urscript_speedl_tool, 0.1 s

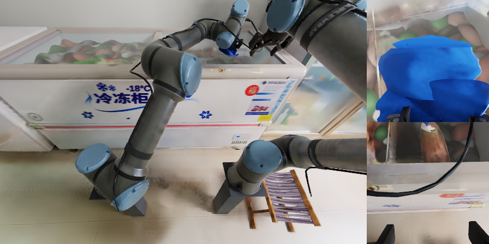R 343 257 648, 0 88 47, 100 -1 2, 87. L 298 360 988, 16 77 62, 97 0 -25, 59. Camera 1220, 1 73 68, 100 -1 0

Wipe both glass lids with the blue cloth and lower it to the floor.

speedl(in_tool([0.097, 0.136, 0.063, -0.28, -0.32, -0.10]), a=5) # right
rq_move(57) # right
speedl(in_tool([0.053, -0.028, -0.206, 0.00, 0.00, 0.00]), a=5) # left
rq_move(201) # left
